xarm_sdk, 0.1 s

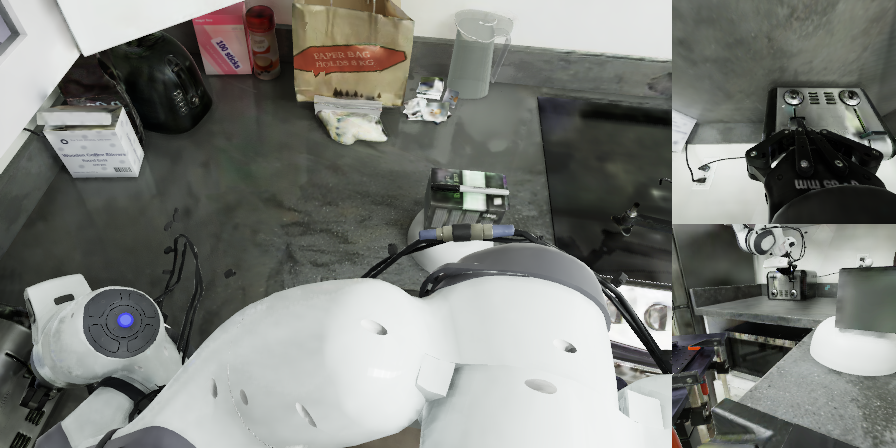R 535 572 137, 39 50 -77, -79 61 0, 0. Camera 136 301 836, 52 -25 -81, -43 -90 0
arm.set_servo_cartesian([535.3, 571.9, 137.0, -179.9, 39.4, -127.7])
arm.set_gripper_position(0)

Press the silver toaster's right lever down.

arm.set_servo_cartesian([544.8, 581.8, 119.0, -179.7, 40.9, -127.1])
